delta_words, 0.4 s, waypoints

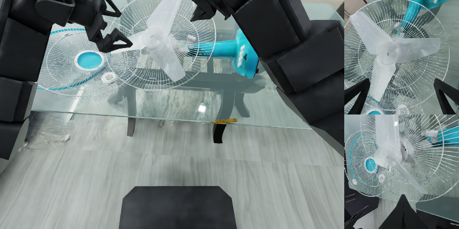R 57 226 436, -47 79 39, 84 54 -10, 0. L -138 245 417, 58 66 48, 36 32 -88, 99. Base. Camera 488, 0 86 50, 100 1 0

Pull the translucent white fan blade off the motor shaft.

R tipaway 0 L tipaway 0 B520503497
